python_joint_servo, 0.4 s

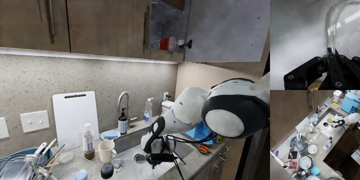R joints 21 71 -15 -84 38 155 4, 661 77 -117, 7 4 -100, 34 94 6, 4. Camera 165 462 540, 89 -41 -21, -41 -91 3
arm.servo_j([0.374, 1.239, -0.260, -1.462, 0.665, 2.702, 0.064])
arm.gripper.move(0.004)

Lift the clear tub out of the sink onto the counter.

arm.servo_j([0.397, 1.147, -0.280, -1.549, 0.653, 2.685, 0.075])
arm.gripper.move(0.000)
